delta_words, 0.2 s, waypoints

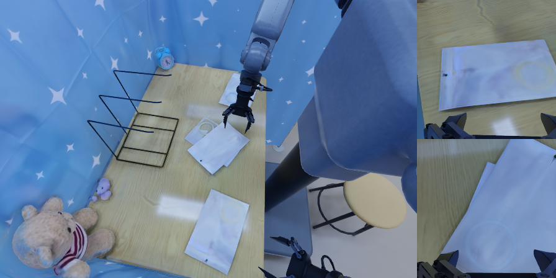R 116 702 453, -13 92 -37, -96 -1 29, 89. L 172 661 -8, -60 71 36, 51 0 86, 89. Camera 764, 0 87 50, 100 0 0

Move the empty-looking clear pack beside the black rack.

R down 2 tipaway 0 L right 1 near 1 tipaway 0
